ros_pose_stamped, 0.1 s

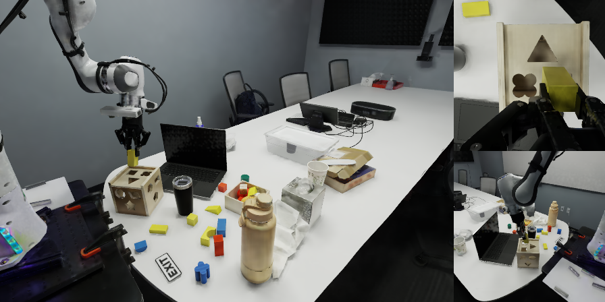R 378 221 221, -22 -15 -96, -63 78 2, 29. Camera 118 -656 629, 58 69 -44, 76 -64 -2
pose: {position: {x: 0.3782, y: 0.2206, z: 0.2213}, orientation: {x: 0.329, y: -0.935, z: 0.036, w: 0.128}}
gripper: {position: 0.0289}

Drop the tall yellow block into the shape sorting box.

pose: {position: {x: 0.3775, y: 0.2374, z: 0.2135}, orientation: {x: 0.334, y: -0.931, z: 0.051, w: 0.140}}
gripper: {position: 0.0000}
